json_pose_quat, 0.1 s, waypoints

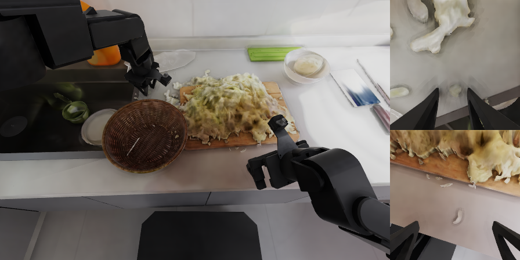R 369 -159 62, 41 15 -90, 35 -94 0, 99. L 656 196 12, 0 0 -100, -88 48 0, 38. Base. Camera 219 25 483, 50 0 -87, 1 -100 0
{"right": {"position": [0.369, -0.159, 0.062], "rotation": [0.040, -0.959, -0.171, -0.221], "gripper": 0.099}, "left": {"position": [0.656, 0.196, 0.012], "rotation": [0.001, 0.512, -0.859, -0.002], "gripper": 0.038}, "base": [0.000, 0.000, 0.000]}

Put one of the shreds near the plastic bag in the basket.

{"right": {"rotation": [0.045, -0.960, -0.166, -0.220]}, "left": {"position": [0.658, 0.194, 0.012], "rotation": [0.001, 0.514, -0.858, -0.003], "gripper": 0.009}}
